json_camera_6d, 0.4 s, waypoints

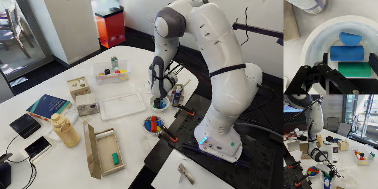R 136 65 1128, 19 67 71, -35 73 -59, 73. Camera 904, 0 -70 -72
{"arm": {"position": [0.136, 0.065, 1.128], "rotation": [0.919, 0.135, -0.370, -0.346, 0.727, -0.593], "gripper": 0.073}}

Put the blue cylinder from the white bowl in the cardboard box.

{"arm": {"position": [0.139, 0.073, 1.141], "rotation": [0.919, 0.138, -0.369, -0.343, 0.740, -0.579], "gripper": 0.074}}
